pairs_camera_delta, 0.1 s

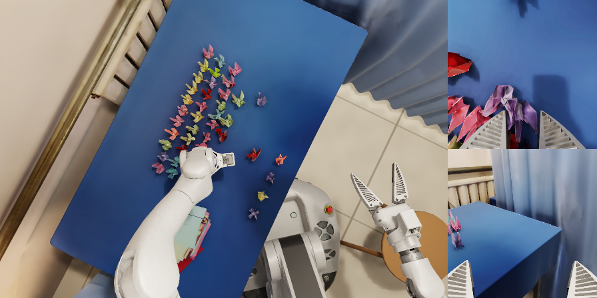R 453 67 1053, -22 -88 42, 97 -24 0, 119. L -61 51 1222, 1 5 100, 12 99 -5, 38. Camera 1269, -1 -5 -100

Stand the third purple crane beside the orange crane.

L: position x=+0 y=-1 z=-11 grip=-1
